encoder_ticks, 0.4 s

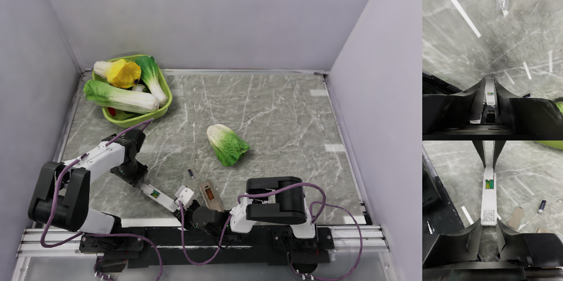R joints 84 115 33 59 26 11, 104 107 18, 51 79 -34, 84 -55 0, 35. L joints -15 82 40 -47 -8 -71, 194 247 34, 6 13 -99, 83 -55 -2, 22. Camera -191 19 969, 51 -3 -86, -1 -100 3
3006,3360,2421,2721,2343,2177,35,1872,2985,2505,1514,1954,1236,22

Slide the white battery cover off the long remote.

3006,3360,2421,2721,2343,2177,23,1879,2953,2546,1454,1945,1249,11
